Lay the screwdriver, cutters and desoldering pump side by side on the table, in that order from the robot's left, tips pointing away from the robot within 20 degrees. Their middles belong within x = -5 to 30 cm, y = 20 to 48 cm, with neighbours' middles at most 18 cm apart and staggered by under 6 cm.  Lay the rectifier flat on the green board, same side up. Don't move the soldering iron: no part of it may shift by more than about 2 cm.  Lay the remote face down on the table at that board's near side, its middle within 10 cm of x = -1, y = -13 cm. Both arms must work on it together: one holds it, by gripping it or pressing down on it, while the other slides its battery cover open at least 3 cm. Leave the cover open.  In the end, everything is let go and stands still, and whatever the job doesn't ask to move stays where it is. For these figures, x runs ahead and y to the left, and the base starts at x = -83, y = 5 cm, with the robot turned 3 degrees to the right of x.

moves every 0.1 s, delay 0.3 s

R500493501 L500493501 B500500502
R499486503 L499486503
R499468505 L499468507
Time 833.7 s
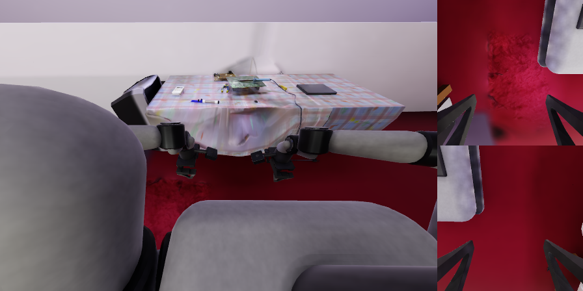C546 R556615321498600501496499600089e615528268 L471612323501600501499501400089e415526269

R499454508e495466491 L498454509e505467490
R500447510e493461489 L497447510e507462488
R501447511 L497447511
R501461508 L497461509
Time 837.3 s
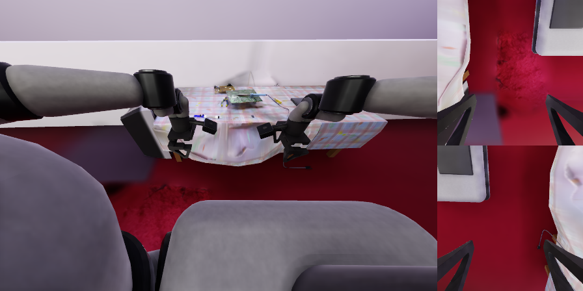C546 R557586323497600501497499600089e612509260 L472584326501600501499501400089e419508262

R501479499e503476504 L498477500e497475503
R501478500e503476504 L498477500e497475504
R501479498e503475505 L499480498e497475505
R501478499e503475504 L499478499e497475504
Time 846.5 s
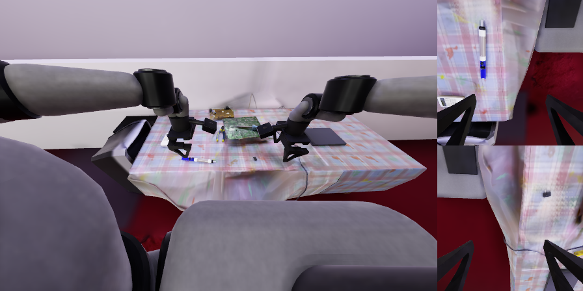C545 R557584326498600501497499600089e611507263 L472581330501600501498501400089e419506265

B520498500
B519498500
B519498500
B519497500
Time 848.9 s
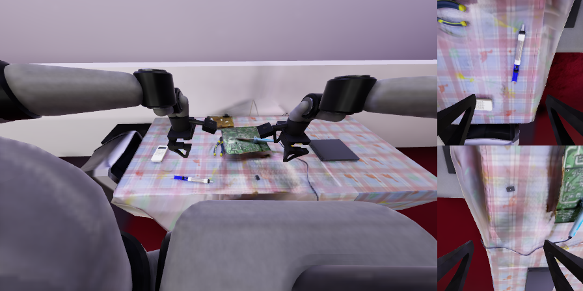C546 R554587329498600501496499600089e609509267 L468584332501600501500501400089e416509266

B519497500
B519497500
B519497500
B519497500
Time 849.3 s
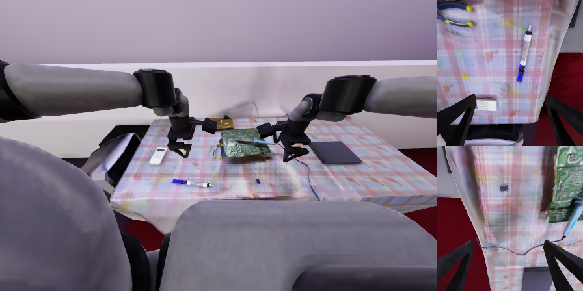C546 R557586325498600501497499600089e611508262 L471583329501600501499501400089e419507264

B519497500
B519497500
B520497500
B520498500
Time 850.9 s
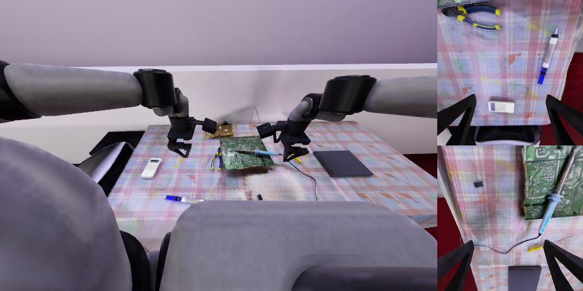C546 R560585325498600501495499600089e615508262 L474583326501600501501501400089e423507261

hold
R498503498500499500460 L497501500500503500494
R497507495500499500460 L493502500501506501494
R494517489500498500464 L483508499501513502500
R492526483499497499485 L475512498500518502500
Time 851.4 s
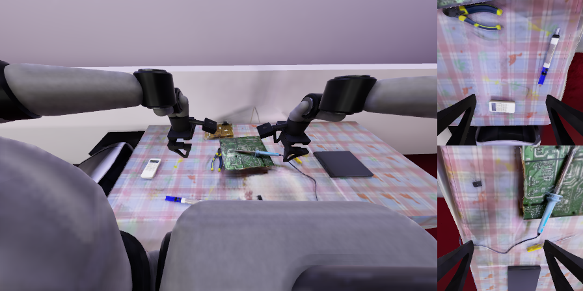C546 R560586324498600501495499600082e615508262 L474583326501600502500502400088e422507260

R488536477499496499500e495503510 L466517497500523502500e498494472
R484539477500495499500e493505515 L461520497501526503500e499494474
R484539476500494500500 L459517500503528503500
R484537480501494500500 L461513504505529503500
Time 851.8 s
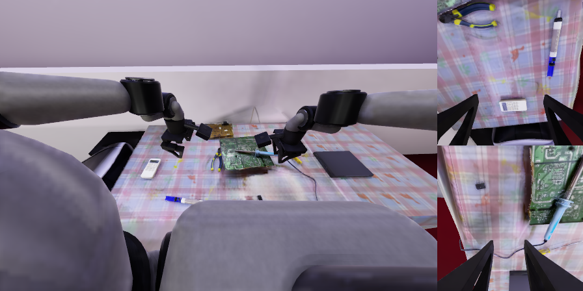C546 R558593319498600501492499600038e615511264 L469586326500600503477503403083e421507254

R485543473499494499500 L460519500503528503500
R482544471498494499500e490523528 L462521498502528503500
R484537479499495500500e489520525 L463520498502528503500
R489532483499496500500 L463519499502528503500
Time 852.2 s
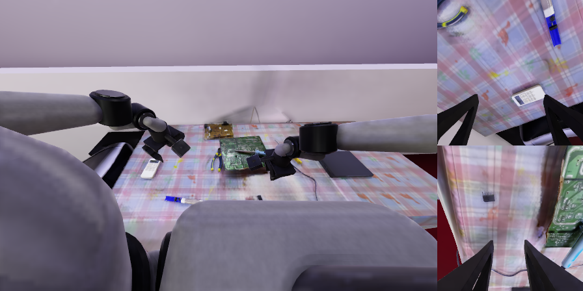C546 R553610310500600501486499599039e613516270 L454594326498600508440505420083e421506247

R493522489 L463520498501528502500
R496516491 L464520498501529502500
R499507498 L466520498501529502500
R500503500e495496505 L468521498501529502500
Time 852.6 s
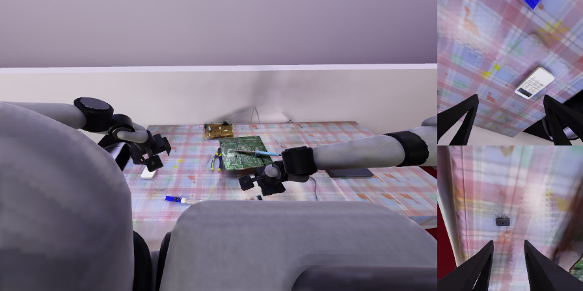C546 R547623302499600500480500598039e610524278 L438602326497599513413504450083e420508248

Re494493505 L473521498501524502500
L479520497500520501500
R498498502 L488516498499513501500
L493511500500507500500
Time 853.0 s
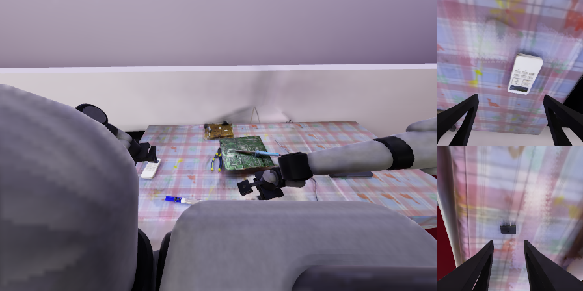C546 R547627300500600499480501598039e610526280 L423609326499599517401501488083e419511252

L498505502
hold
hold
hold
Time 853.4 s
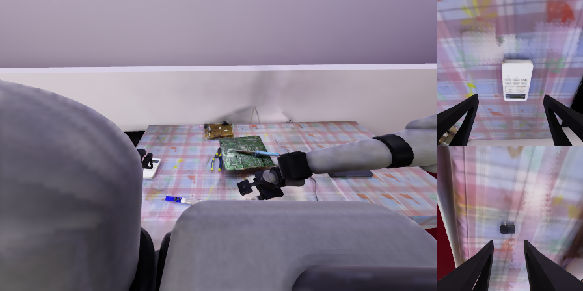C546 R547627301500600499479501598039e609526281 L418615325501599517400500505083e418514254

hold
R500501500
R501503500
R501505499
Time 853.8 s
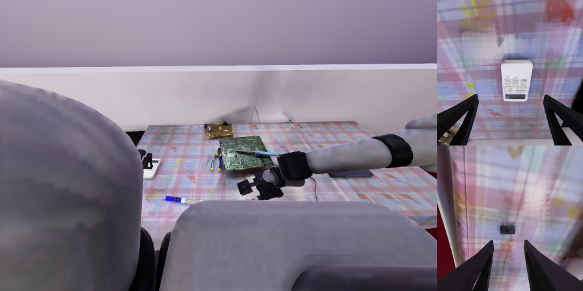C546 R547627301500600499479500598039e609525281 L418615325501599517400500505083e418514254

R500504498
R500504498
R500505498e496498505
R501506498e495499505
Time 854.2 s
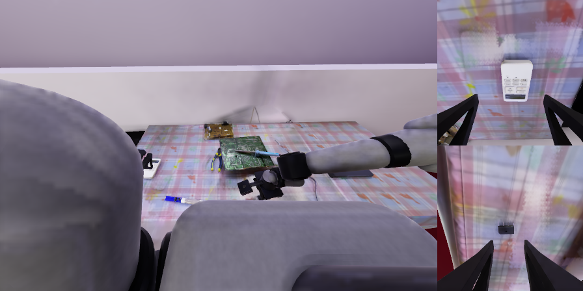C546 R547628301500600500479500598039e608526281 L418615325501599517400500505083e418514255

R500502499
R499501502
R500503502
R500505501
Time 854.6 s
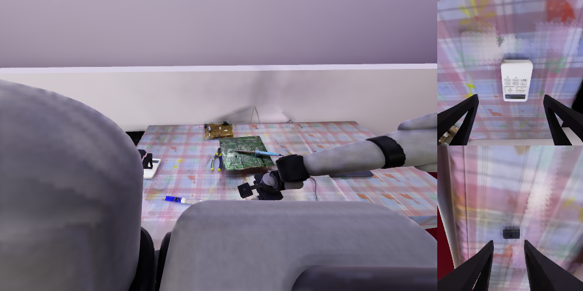C546 R548630300500600499479501598039e608526282 L418615325501599517400500505083e418514255

R500503500
R499503500
R500504500
R500506500501499499500e496501505
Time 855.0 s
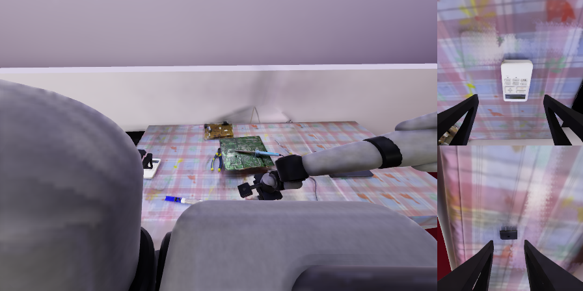C546 R548631300500600499479501598039e607527283 L418615325501599517400500505083e418514255

R499504500e496499505
R499503498
R499502502
R500505500
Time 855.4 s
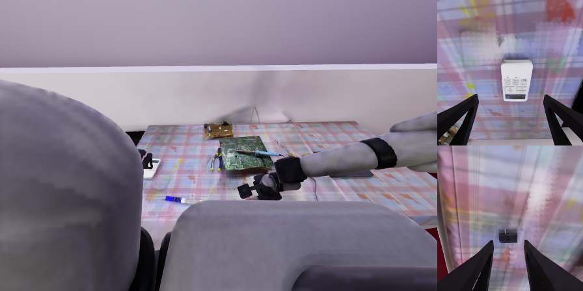C546 R548634300501600500479500598039e607528284 L418615325501599517400500505083e418514255

R500503499
R499504498
R499505499
R499506499
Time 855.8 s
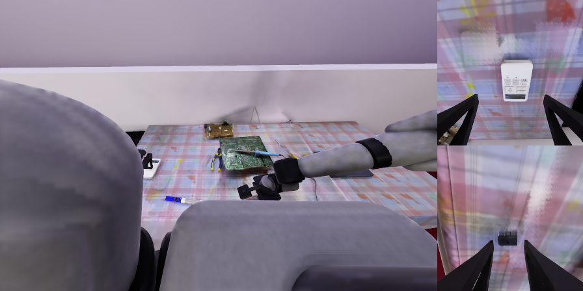C546 R548635301501600501478500598039e606528285 L418615325501599517400500505083e418514255

R499503499
R499503500
R500500500
hold
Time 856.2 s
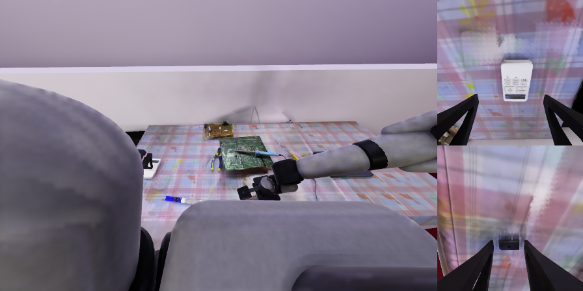C546 R548636300501600500479500598039e606530285 L418615325501599517400500505083e418514255

R500499500
R500498499
R500499499
R500500499500500500470 L498503502
R501501499500500500470 L496507503
R500500500500500500481 L495519505499501501500
R500500500500500500486 L496528506
R501500500500500500486 L499535506
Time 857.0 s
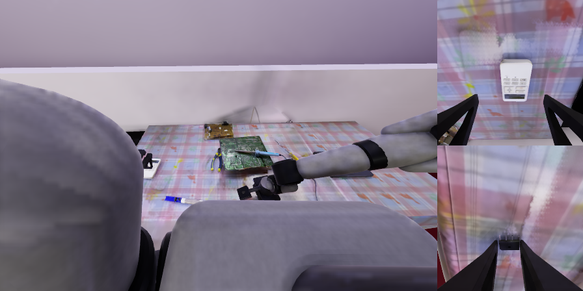C546 R548636300501600500478500598026e606530285 L417616326501599517400500505083e418515256

R501500500500500500486 L502536506
R501496500 L502530504
R500491500 L503523503
R501480500 L502513502
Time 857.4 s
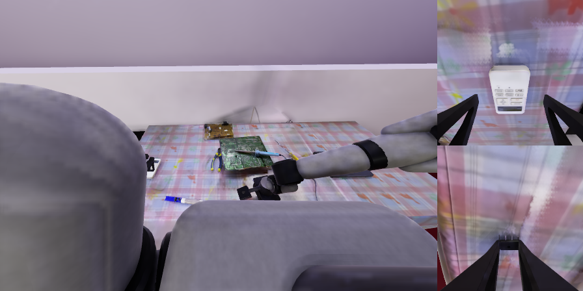C546 R548636300501600500478500598023e606529285 L415626329500599517400499506083e418521261

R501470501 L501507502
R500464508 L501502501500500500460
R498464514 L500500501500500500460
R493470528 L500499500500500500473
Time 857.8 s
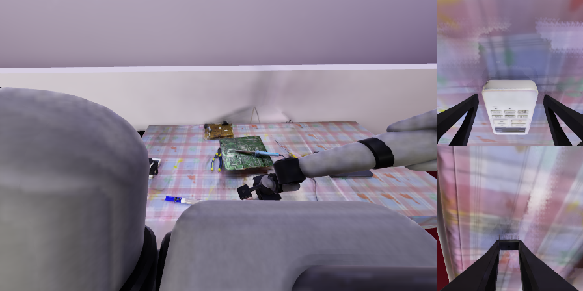C546 R548632300501600500478500597017e606526284 L416635330501599516400500506083e418526265

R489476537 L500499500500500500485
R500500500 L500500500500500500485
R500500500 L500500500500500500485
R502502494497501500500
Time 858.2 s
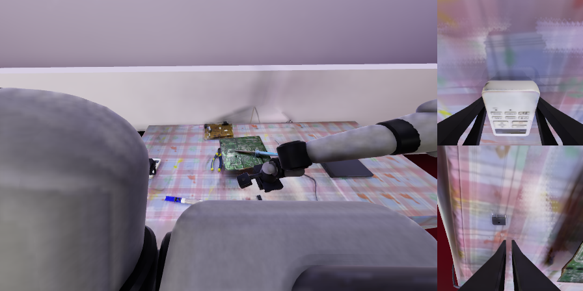C546 R546621307501600500479500598007e606518282 L416635330501599516400500506058e418527265

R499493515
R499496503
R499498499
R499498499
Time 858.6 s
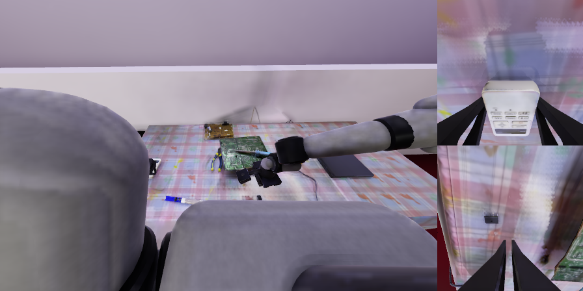C546 R546620309501600500479500598007e605518282 L416635330501599516400500506058e418527265

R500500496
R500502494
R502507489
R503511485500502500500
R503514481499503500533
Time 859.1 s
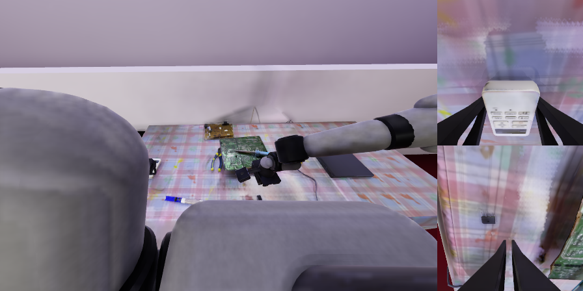C546 R546620310501600501479499598007e605518282 L416635330501599516400500506058e418527265

R503514482499503500533
R504512486499502500520
R503510490e498502502
R502504496e497498502
